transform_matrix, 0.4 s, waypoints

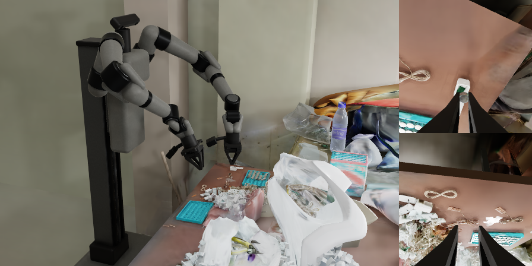R 351 -90 75, 42 5 -91, -10 99 0, 21. L 430 77 38, -1 0 -100, -37 93 1, 9. Camera 927 -1648 819, -33 88 -34, 94 35 0
right matrix: -0.903 -0.105 0.416 0.351 -0.095 0.994 0.045 -0.090 -0.419 0.001 -0.908 0.075; gripper: 0.021
left matrix: -0.931 -0.365 -0.005 0.430 -0.365 0.931 0.004 0.077 0.003 0.006 -1.000 0.038; gripper: 0.009

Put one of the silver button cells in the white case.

right matrix: -0.904 -0.104 0.416 0.351 -0.094 0.995 0.044 -0.090 -0.418 0.001 -0.909 0.075; gripper: 0.022
left matrix: -0.933 -0.359 -0.005 0.431 -0.359 0.933 0.004 0.075 0.004 0.006 -1.000 0.030; gripper: 0.003
